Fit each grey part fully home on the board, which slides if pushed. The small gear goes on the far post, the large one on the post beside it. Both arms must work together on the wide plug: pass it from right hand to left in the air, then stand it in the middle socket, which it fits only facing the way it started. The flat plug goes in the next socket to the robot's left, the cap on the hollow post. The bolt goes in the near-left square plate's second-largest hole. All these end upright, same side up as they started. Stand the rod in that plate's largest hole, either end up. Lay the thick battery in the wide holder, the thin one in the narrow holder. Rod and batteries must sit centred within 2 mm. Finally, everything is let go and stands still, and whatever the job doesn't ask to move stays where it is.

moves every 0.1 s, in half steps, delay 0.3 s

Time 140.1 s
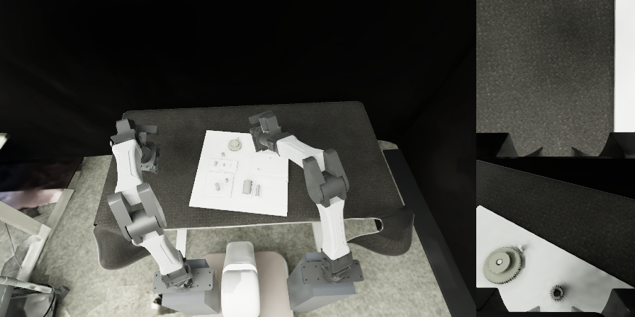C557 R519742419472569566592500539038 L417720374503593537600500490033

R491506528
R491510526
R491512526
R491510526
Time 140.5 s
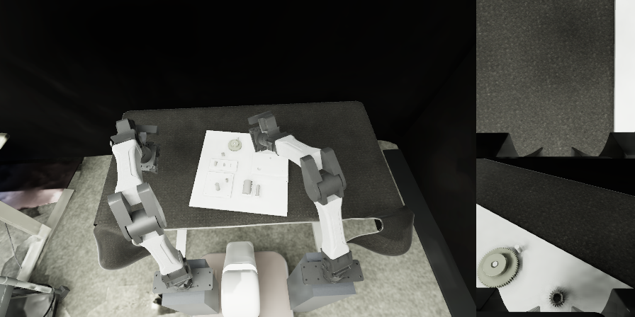C557 R519743421472569566592500539038 L417720374503593537600500490033

R491508524
R491506522
R491504522
R493502520
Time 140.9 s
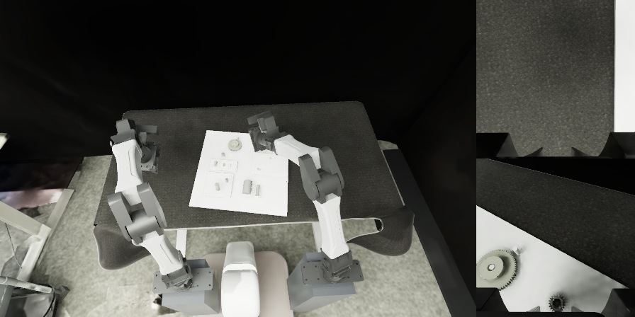C557 R518744422472569566592500539038 L417720374503593537600500490033

R493502518
R493502518
R493502518
R495502512
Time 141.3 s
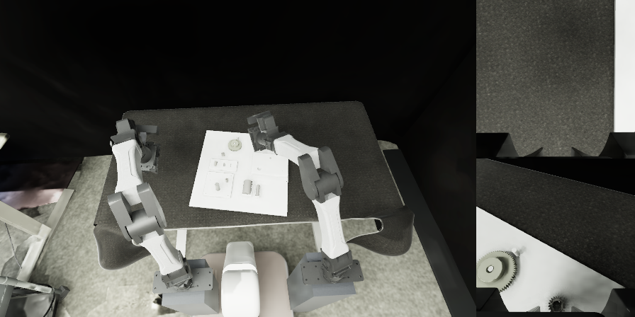C557 R518745423472569566592500539038 L417720374503593537600500490033

R498502506
R498502504
hold
hold
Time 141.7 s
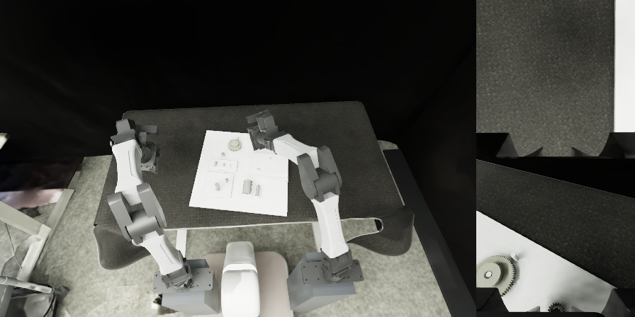C557 R517745425471568567592500539038 L417720374503593537600500490033

hold
hold
R500500500500498500463
R500500500500498500463
R500500500500500500478
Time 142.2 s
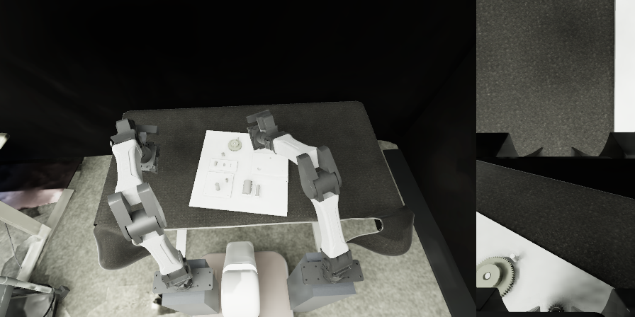C557 R517745425471568567592500539038 L417720374503593537600500490033

R500500500500500500488
R498500500500500500488
R498500500500500500488
R498490500
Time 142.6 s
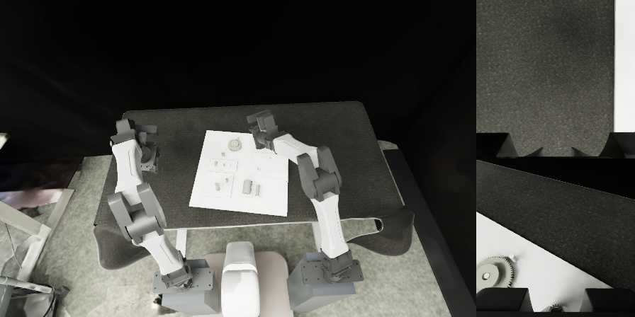C557 R518745425472568568592500539013 L417720374503593537600500490033

R498480500502500502490
R494460504504502502490
R488444503
R461428516508508504490
R437418527512514509490
R417440528510518508490
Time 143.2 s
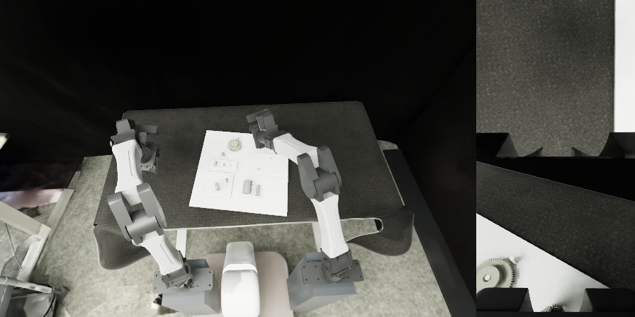C557 R517744426472568567592500539013 L417720374503593537600500490033

R413476516504518508490
R430510507498518506490
R462522500496516502490
R476522505498516502490
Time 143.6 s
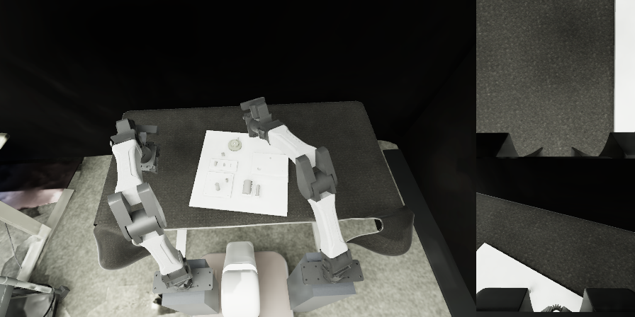C557 R508730433472561574594500535013 L417720374503593537600500490033

R478514507500514502490
R474510505500510502490
R470512497498508502490
R470514495498506502490
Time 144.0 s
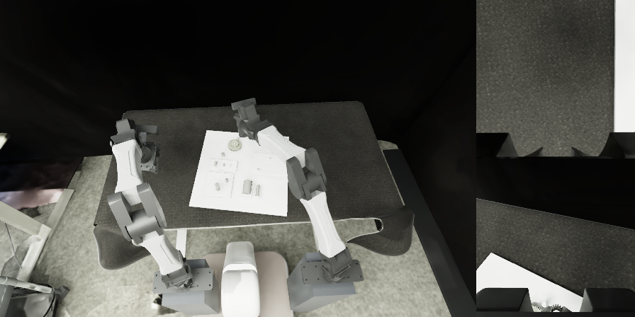C557 R501733435476561576596501529013 L417720374503593537600500490033

R478512493
R484516491
R486516491
R486520491
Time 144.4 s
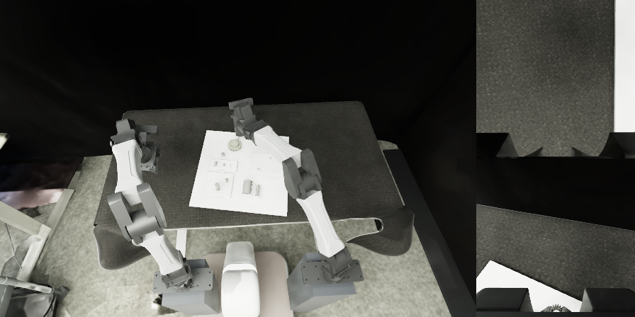C557 R498734436478560576596502527013 L417720374503593537600500490033

R484520491
R484514491
R486512489
R486510489
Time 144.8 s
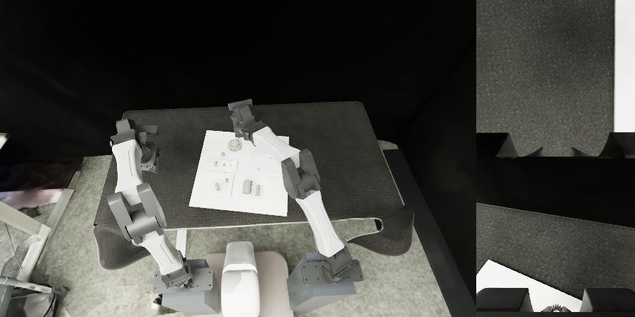C557 R498736437478561577597502526013 L417720374503593537600500490033

R486508489
R486506489
R488506489
R492506492
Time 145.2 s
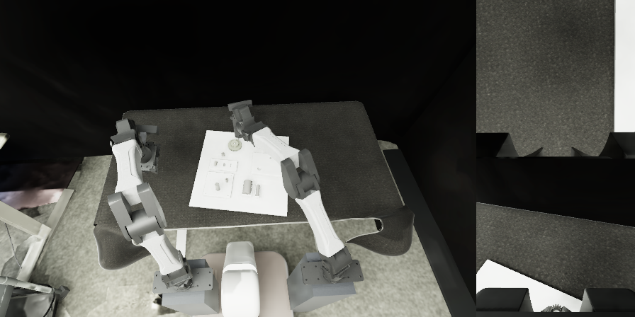C557 R498737437479561576597502526013 L417720374503593537600500490033

R498506496
R504506498
R506506500
R504506500
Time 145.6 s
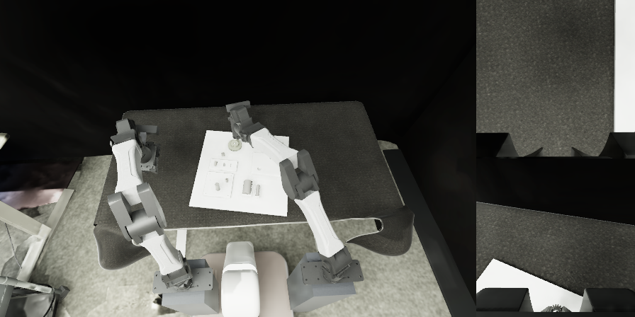C557 R496737435478561576597503526013 L417720374503593537600500490033

R504506500
R504506500
R504504500
R504502500
R504502500
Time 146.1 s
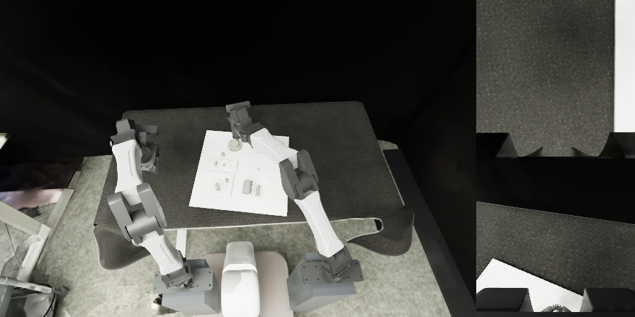C557 R496737435478561576597503525013 L417720374503593537600500490033

hold
R504502500
R504502500
hold
R504506498
R504508498
R504514496
R502512498
R500512498498500500490
R500508498
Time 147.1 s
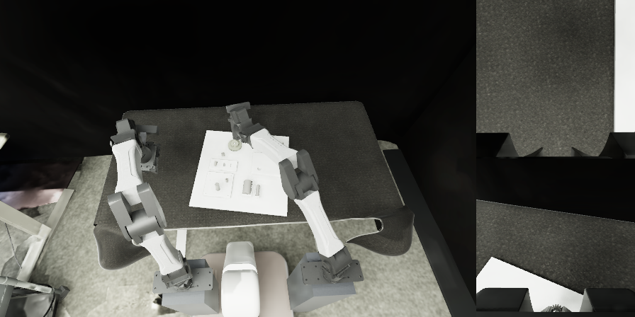C557 R496739435479561576597502525013 L417720374503593537600500490033

R500508498
R500510498
R500510498
R500510498
R500510498
R500510498
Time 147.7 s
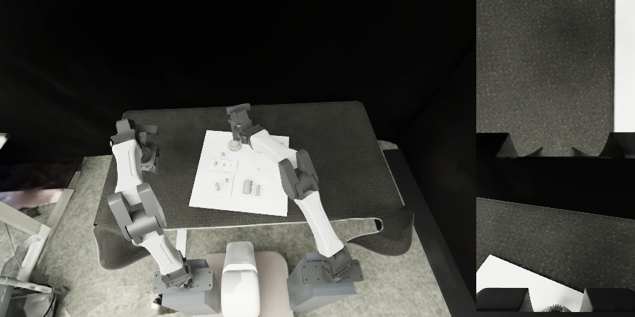C557 R496740435479562576597502525013 L417720374503593537600500490033

R500508498
R500508498
R500508498
R500506500
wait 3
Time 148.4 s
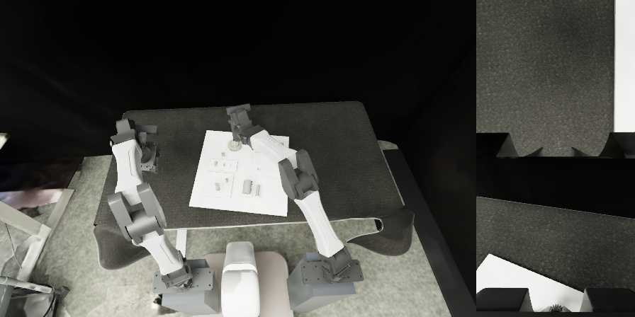C557 R496741435479562576597502525013 L417720374503593537600500490033

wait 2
R500504500
R500504502
R498506504
R498504504
R498504504
R496500504
R496496504500494500490
R496494504498490500490
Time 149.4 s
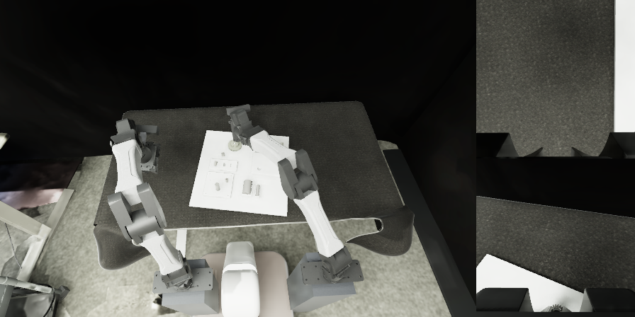C557 R496743435479562576597502525013 L417720374503593537600500490033

R496492504498482498490
R496494504496472496490
R496494504498466496490
R496494504498462496490
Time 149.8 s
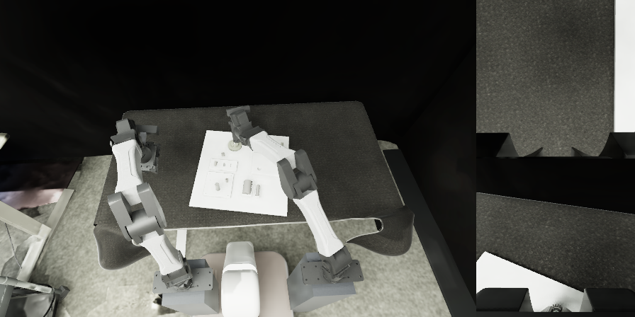C557 R496744435478563575596503526013 L417720374503593537600500490033

R496496502498462494490
R496500502500462494490
R496502502500464496490
R498504502500464496490
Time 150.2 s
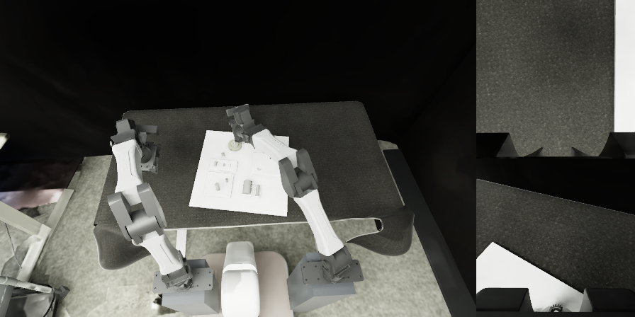C557 R496745435469565569592503539013 L417720374503593537600500490033

R498506502500470496490
R498506500502474496490
R500506500502482496490
R500506500502488498490
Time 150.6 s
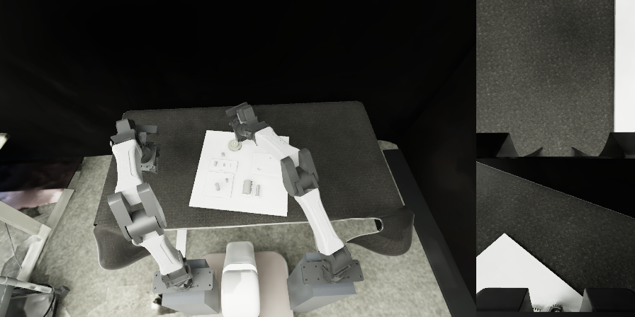C557 R495745435459566562585502553013 L417720374503593537600500490033

R500506500500492498490
R500508500
R500506500
R500506500
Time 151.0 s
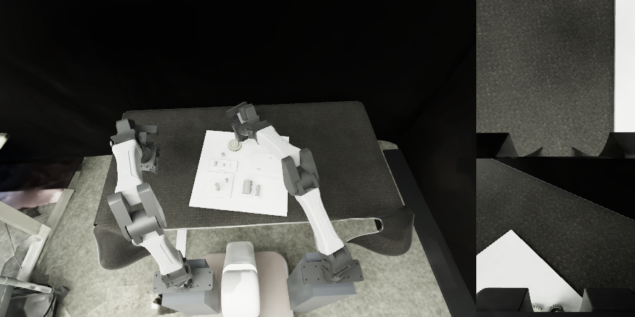C557 R495745435455566560580502559013 L417720374503593537600500490033

R500506500
R500506500
R500506500
R500506500
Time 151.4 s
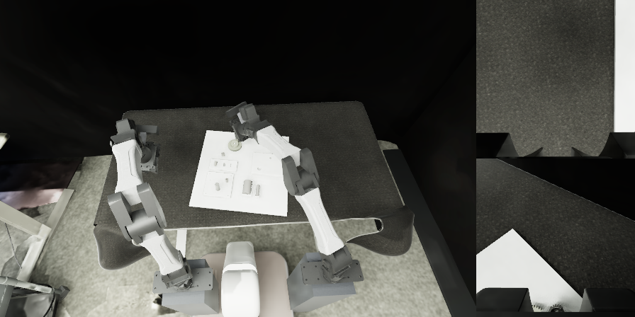C557 R495745435454566559579502561013 L417720374503593537600500490033

R502506500
R500506500
R500506500
R500502500500502500514
R502498500500502500513
R502500500500502500513
R502492498
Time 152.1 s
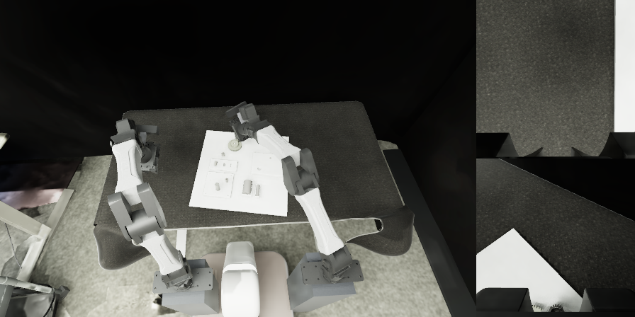C557 R495745435453566558579501561013 L417720374503593537600500490033

R500480500
R500468500504502502500
R500444504508502502500
R500420504510502504500
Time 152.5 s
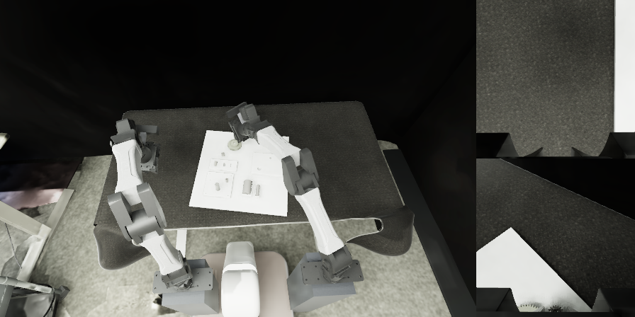C557 R495746436454567558579501561027 L417720374503593537600500490033

R526412493514512507500
R553402480518522507500
R549404476516522505500
R563406473516530507500
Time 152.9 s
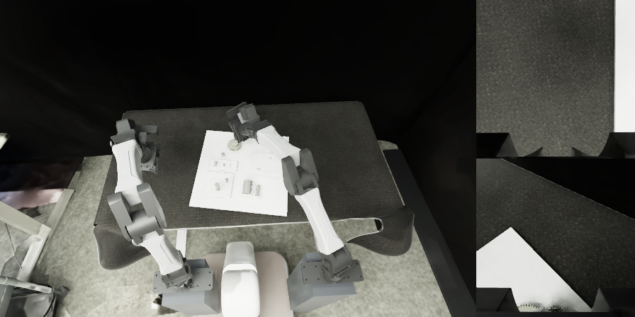C557 R496746436454566559579501561027 L417720374503593537600500490033

R571402479526540511500
R563402483522536509500
R569402485522542509500
R571400485527546513500
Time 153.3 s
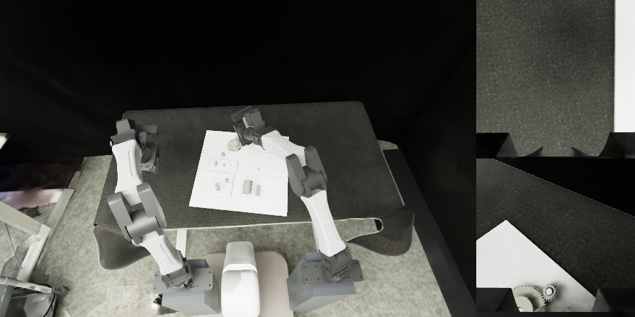C557 R502745431458564565583499555027 L417720374503593537600500490033

R581402476529552513505
R585404476529554513505
R589408476531556513506
R593414476531556513500
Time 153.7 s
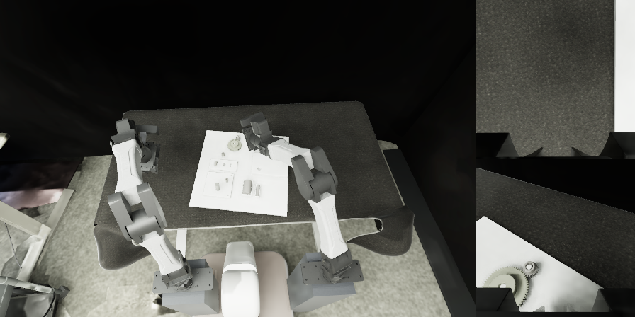C557 R512745426470559575592496540027 L417720374503593537600500490033

R595420474529554513500
R591424476529550513500
R577424482527542513500
R565426487524534511500
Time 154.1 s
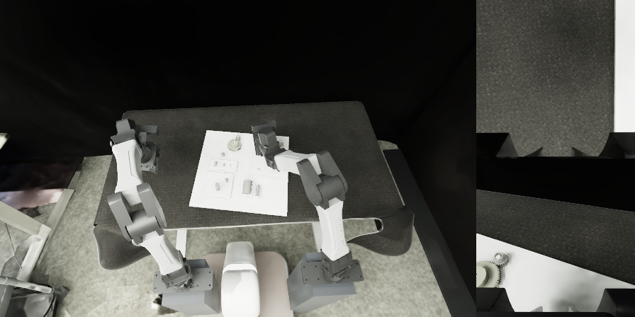C557 R524744421488551585598495517032 L417720374503593537600500490033

R552426490522526511500
R544424494522520511500
R538424496521518513500
R530424497522514511500
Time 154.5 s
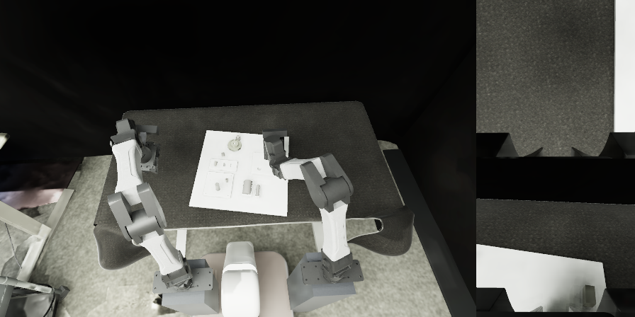C557 R535746417503546589600494500032 L417720374503593537600500490033

R522424499522512511500
R518426501520510511500
R518430503518508511500
R520434505518508511500
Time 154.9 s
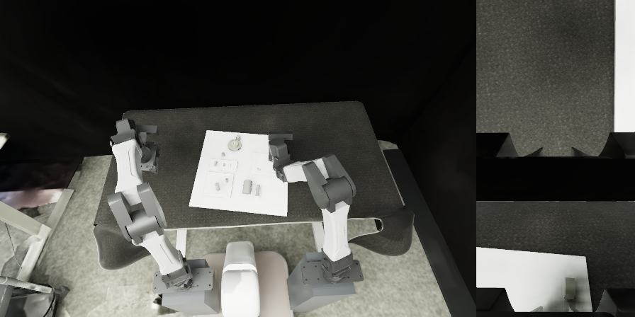C557 R540747416508544589600495494032 L417720374503593537600500490033

R520440505516506509500
R512438503516506509500
R506438502516504509500
R504438502514504509500
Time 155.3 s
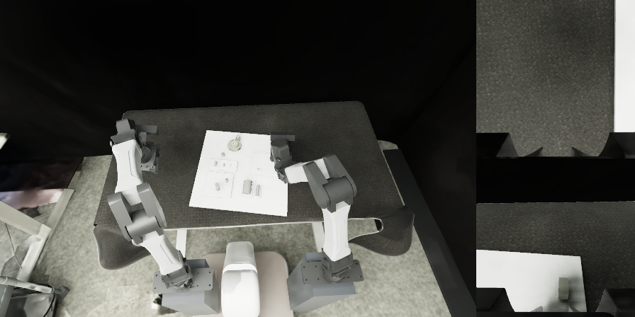C557 R542747416509543590600496492032 L417720374503593537600500490033

R504438502514504509500
R504438502514504509500
R504438502514504509500
R502438502514504509500
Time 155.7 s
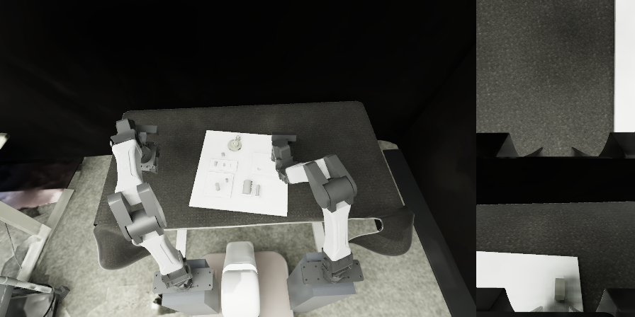C557 R543747416510543590600496491032 L417720374503593537600500490033

R502442506514502507500
R500458506510502504500
R502480502
hold
hold
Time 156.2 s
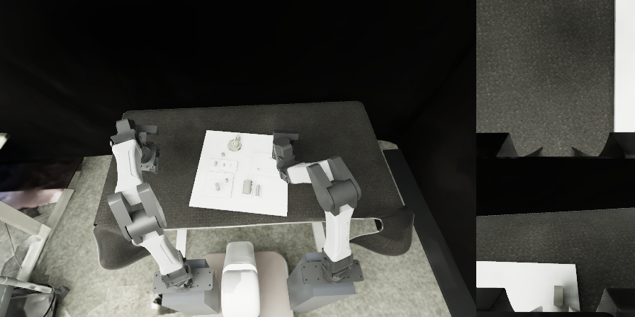C557 R543740416509538592600500490032 L417720374503593537600500490033

hold
R502506502
R504510504500502500500
R506520508
R505530512
R504536508
R502548506492500498500
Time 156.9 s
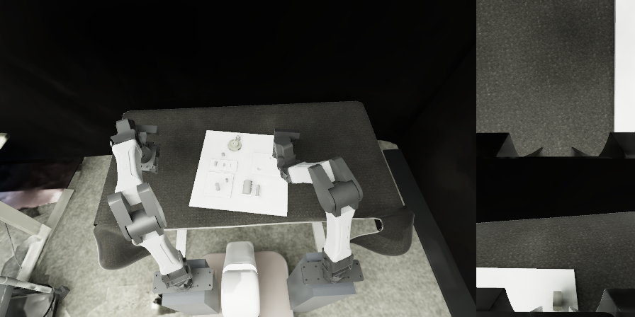C557 R544738417510536593599501489032 L417720374503593537600500490033

R498552506492500498500
R498550510494500498500
R498542510
R497540512
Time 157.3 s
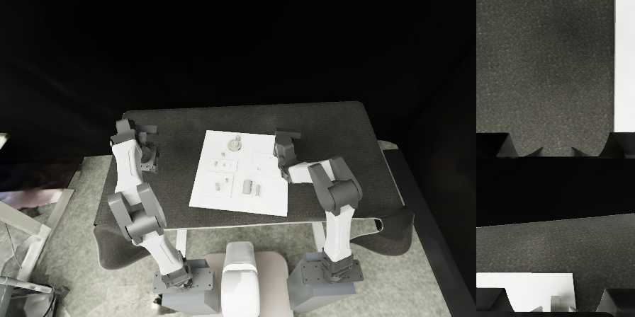C557 R544739418511535593599502488032 L417720374503593537600500490033

R499538514
R497536514
R497532514
R495528514
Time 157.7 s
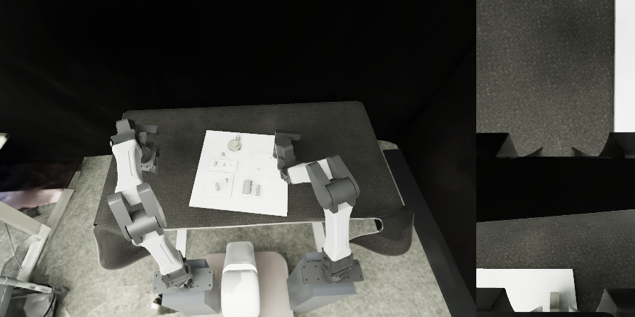C557 R545742418511536593599501488032 L417720374503593537600500490033

R493522514
R493522514
R493522514
R493520514
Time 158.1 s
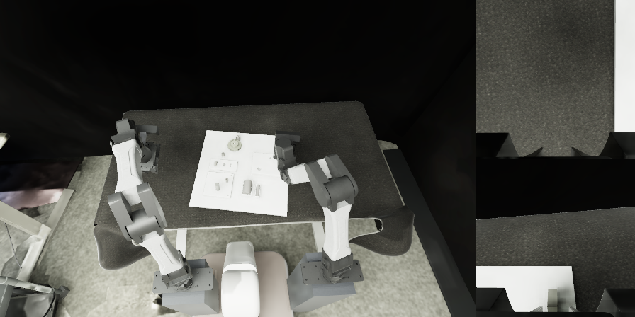C557 R545744418511536592599501488032 L417720374503593537600500490033

R493520514
R494516510
R496506508
R496498506
R496496504
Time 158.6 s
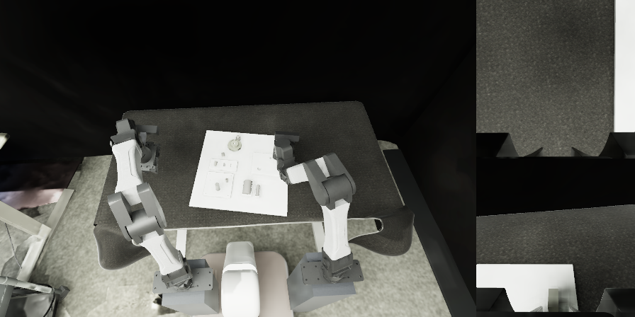C557 R545746419511537592599500488032 L417720374503593537600500490033

hold
hold
hold
R498502500498498500468
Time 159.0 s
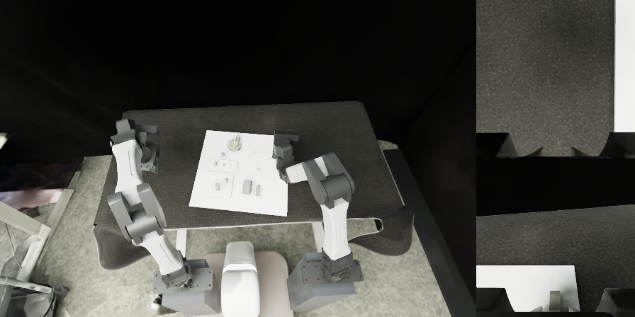C557 R545747420511537592599501488032 L417720374503593537600500490033

R500502500500500500468
R500502500500500500482
R500504498498500500491
R500502498498500500491
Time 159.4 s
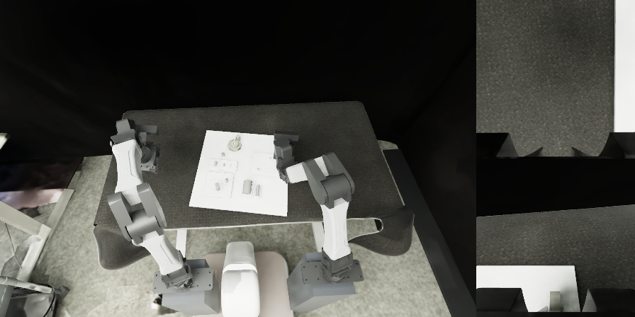C557 R544746420511537592599501488014 L417720374503593537600500490033

R500502498498500500491
R500492500502500500491
R500480502
R498456500504500502491
R496430502
R488404495506500502491
R476378499512500505491
R474368503516502507491
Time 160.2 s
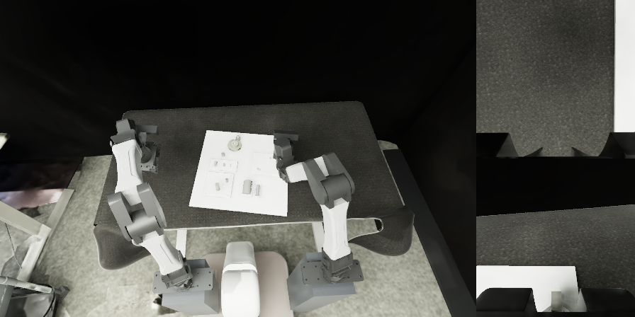C557 R544746420511539592599500488010 L417720374503593537600500490033

R454370498518502507491
R441382485514502505491
R437394479512502505491
R431402475512504507491
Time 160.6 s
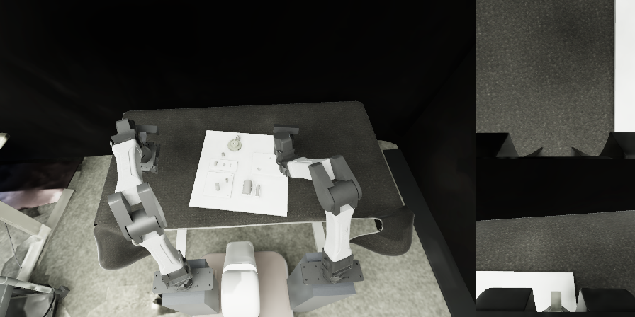C557 R542735419511540591599499488010 L417720374503593537600500490033

R429408475514506507491
R427412473514506507491
R425422469512506507491 L506496502
R425430469512508509491 L512494507
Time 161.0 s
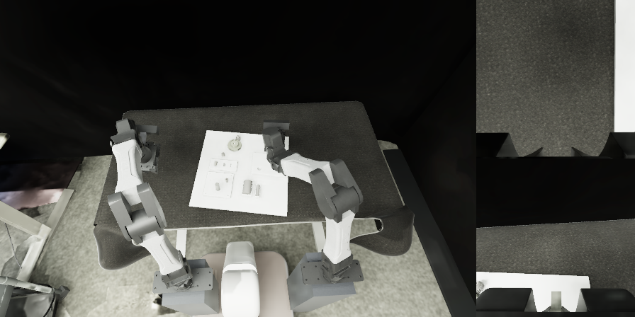C557 R531727416510541591599498490010 L417720374503593537600500490033

R425438471514508509491 L514490509
R423452470512508509491 L527488517
R423472466508508504491 L541488526
R425490469504508502491 L547488532
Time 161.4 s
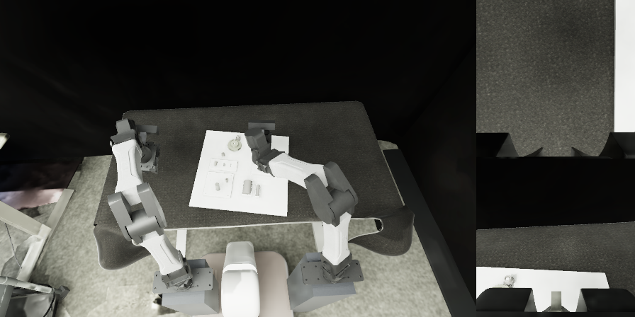C557 R517721411509540591600499491010 L418720374504593536600500491033

R425510467502508502491 L556492537
R427516467504508502491 L560498541502498500500
R427514469504508502491 L566502545
R431518469504508502491 L570504547
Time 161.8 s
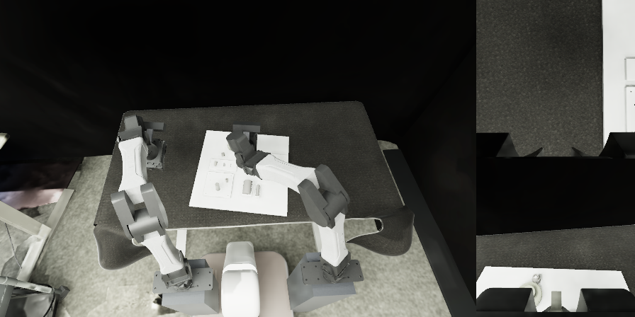C557 R505718406509538592600500491010 L424718378505593537599500489033

R431520471506508504491 L572504553
R435524473504508504491 L574504553504494500500
R447528476504506502491 L574504551504494500500
R457528480506506504491 L576504550504494500500
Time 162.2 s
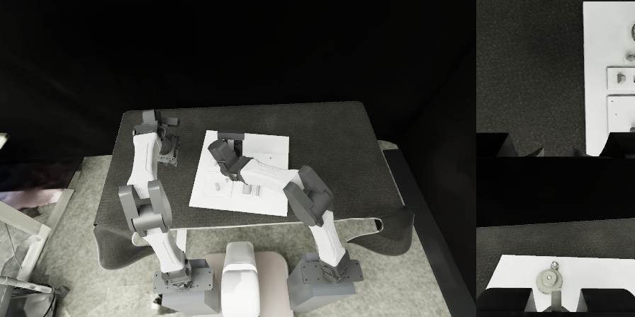C557 R491723401509539592600499490010 L437719384506593536599499487033

R467528482506506502491 L576506550504494500500
R474522489506506504491 L578508550504494500500
R482508493506504504491 L550506536504494500500
R490496496504504504491 L525502525504494500500
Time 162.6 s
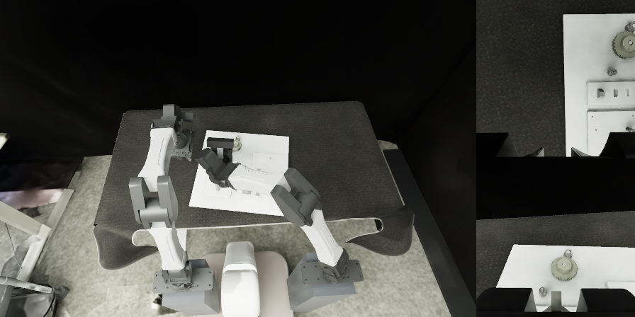C557 R484729398510539591599499489010 L448720389506593537599499486033

R492488496504502502491 L503498516502494500500
R492488496 L499498516
R496492494 L499500516
R496494494 L499502514
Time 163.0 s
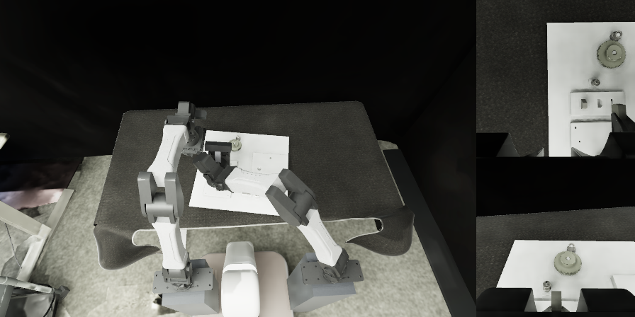C557 R482732398511539591599500488010 L457721393507593537599498487033

R494494494 L498502510
R494494496 L500500506
R496496498
hold
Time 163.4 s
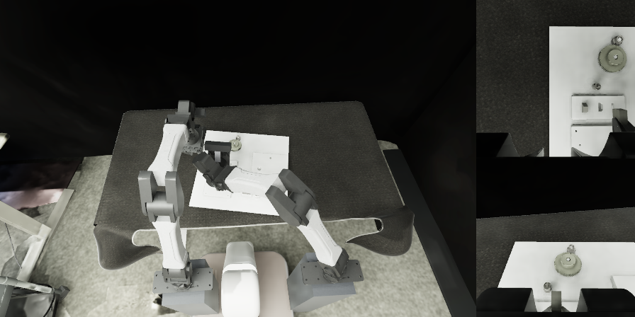C557 R482731397511538592599500488010 L457721394506592538599499488033

hold
hold
hold
hold
